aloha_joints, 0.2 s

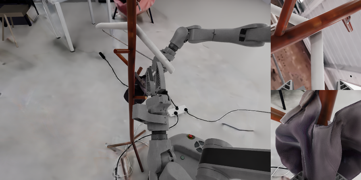R joints -43 -55 -19 -94 14 -12 58, 516 -174 836, 29 67 -68, 95 -29 12, 33. L joints 70 21 4 -113 -79 33 -44, 424 -13 1122, 46 -79 41, -57 9 81, 54. Camera 263 450 1563, 30 -57 -76, -88 -47 1
[1.221, 0.374, 0.067, -1.970, -1.383, 0.582, -0.765, 0.45, -0.742, -0.951, -0.337, -1.635, 0.242, -0.211, 1.006, 0.27]

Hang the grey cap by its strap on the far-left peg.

[1.206, 0.438, 0.057, -1.929, -1.283, 0.543, -0.872, 0.44, -0.779, -1.013, -0.277, -1.633, 0.290, -0.183, 1.050, 0.00]
